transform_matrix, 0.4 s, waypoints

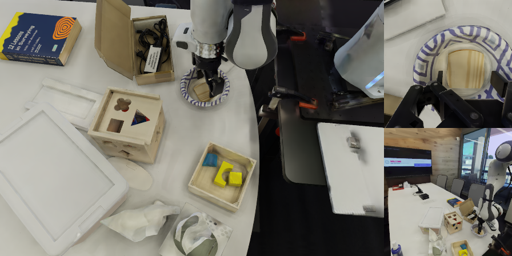R 378 -26 32, -1 0 -100, -52 86 0, 75. Camera 385 441 679, 4 -44 -90, -100 -7 -1
matrix: -0.855 -0.518 -0.009 0.378 -0.518 0.855 -0.003 -0.026 0.010 0.002 -1.000 0.032; gripper: 0.075

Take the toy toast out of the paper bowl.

matrix: -0.866 -0.499 -0.006 0.380 -0.499 0.866 -0.008 -0.024 0.009 -0.004 -1.000 0.012
